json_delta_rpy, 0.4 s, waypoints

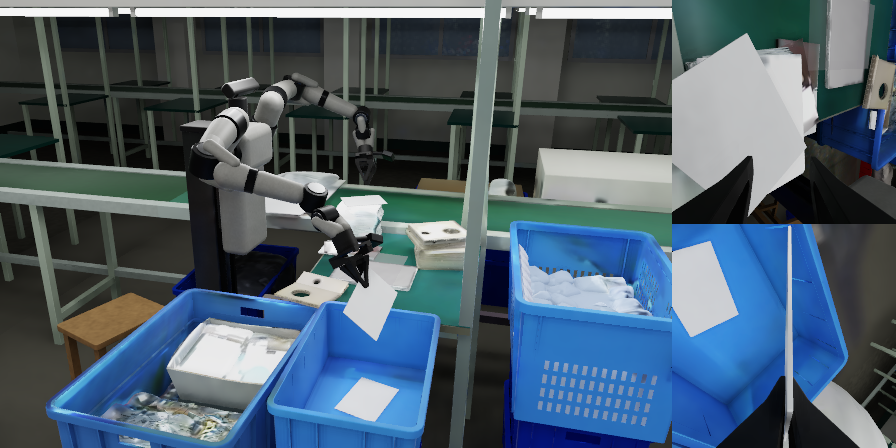R 530 -417 184, 53 -24 -81, 74 -34 58, 2. L 291 394 207, 22 -62 -75, 0 -77 64, 36. Camera 898 -1663 812, -31 89 -34, 94 33 0

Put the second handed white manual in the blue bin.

{"right": {"position": {"x": -1.3, "y": -2.1, "z": -1.4}, "rotation": {"roll": -0.1, "pitch": 0.1, "yaw": -0.3}, "grip": 0.00}, "left": {"position": {"x": -6.3, "y": 14.7, "z": -12.3}, "rotation": {"roll": 0.9, "pitch": 3.5, "yaw": 1.5}, "grip": 0.41}}
